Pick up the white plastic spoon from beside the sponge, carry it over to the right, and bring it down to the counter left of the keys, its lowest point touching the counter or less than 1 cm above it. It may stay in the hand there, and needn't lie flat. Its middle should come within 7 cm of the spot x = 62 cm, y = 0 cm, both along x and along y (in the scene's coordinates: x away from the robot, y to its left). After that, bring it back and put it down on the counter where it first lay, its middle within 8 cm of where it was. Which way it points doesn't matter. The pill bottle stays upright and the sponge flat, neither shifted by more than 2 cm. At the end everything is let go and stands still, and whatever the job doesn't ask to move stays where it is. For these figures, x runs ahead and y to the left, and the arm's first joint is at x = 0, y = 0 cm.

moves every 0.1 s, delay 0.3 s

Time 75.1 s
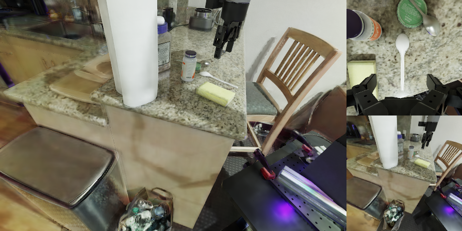C541 R549557400500600500564500577085

hold
hold
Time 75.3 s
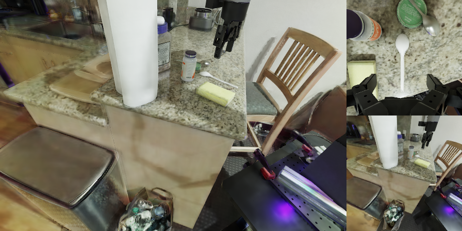C541 R549557400500600500564499577085

hold
hold
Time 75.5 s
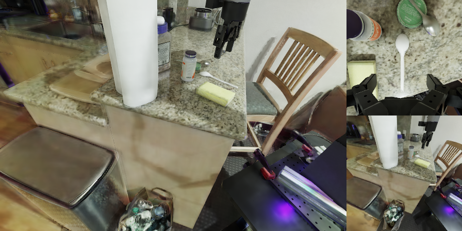C541 R549557400500600500564499577085

hold
hold
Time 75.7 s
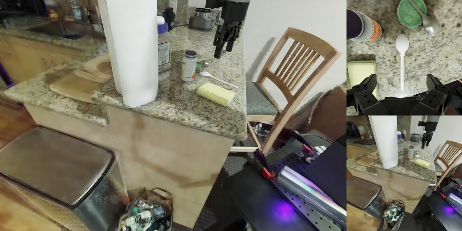C541 R549557400500600500564499577085

hold
hold
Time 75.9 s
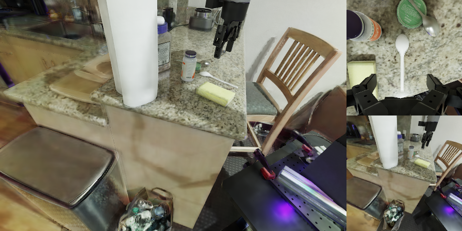C541 R549557400500600500564499577085

hold
hold
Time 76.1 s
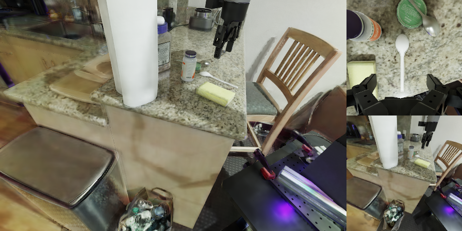C541 R549557400500600500564499577085

done
